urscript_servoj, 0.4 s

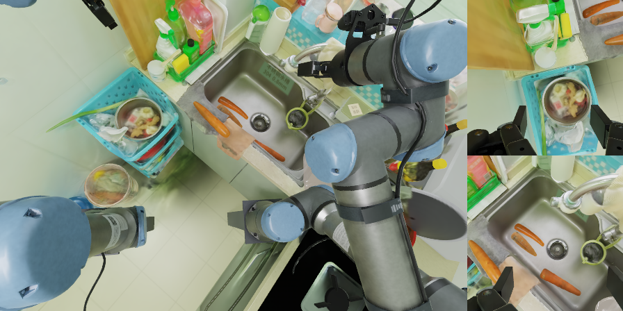R joints -72 -53 -112 -77 82 15, 370 -361 1271, 49 2 -87, 1 -100 -2, 88. L joints -86 -89 -85 -85 81 59, 543 171 1237, 19 -15 -97, -83 -56 -8, 64. Camera 34 -57 1748, 25 -15 -96, -6 -99 14
servoj([-1.2551, -0.9203, -1.9554, -1.3362, 1.4395, 0.2635]) # right
rq_move(0) # right
servoj([-1.4929, -1.5581, -1.4896, -1.4786, 1.4056, 1.0363]) # left
rq_move(69) # left

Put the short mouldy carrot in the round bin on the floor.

servoj([-1.8730, -1.8879, -1.2623, -1.4749, 1.5079, 1.1998]) # left
